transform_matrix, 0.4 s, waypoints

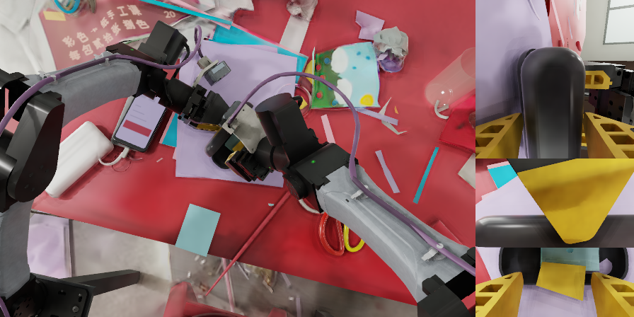R 354 29 43, 26 53 -81, 90 -44 1, 56. L 386 71 51, -20 -93 -32, -15 -29 94, 50. Camera 147 9 736, 25 4 -97, 21 -98 2
right matrix: 0.349 0.899 0.263 0.354 0.726 -0.437 0.530 0.029 0.592 0.006 -0.806 0.043; gripper: 0.056
left matrix: 0.968 -0.152 -0.202 0.386 -0.239 -0.293 -0.926 0.071 0.081 0.944 -0.320 0.051; gripper: 0.050

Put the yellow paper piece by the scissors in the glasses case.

right matrix: 0.318 0.889 0.331 0.341 0.642 -0.458 0.615 -0.005 0.698 0.017 -0.716 0.090; gripper: 0.057
left matrix: 0.965 -0.155 -0.212 0.384 -0.249 -0.290 -0.924 0.070 0.082 0.944 -0.319 0.051; gripper: 0.046
